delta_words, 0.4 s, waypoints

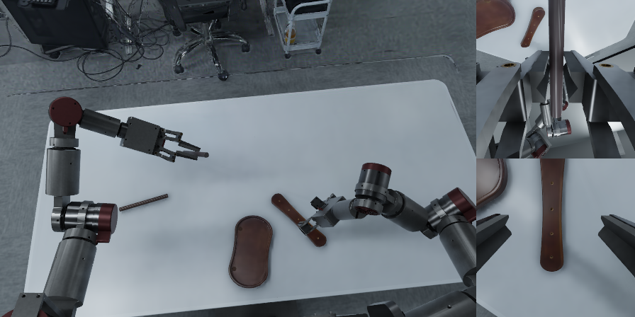R 208 1118 309, -20 96 21, 73 0 69, 82. L -150 924 443, 83 56 -5, 27 -31 91, 14. Camera 1239, -2 91 42, 100 2 0

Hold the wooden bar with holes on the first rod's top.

R right 7 down 95 near 16 tipaway 0 L close 14
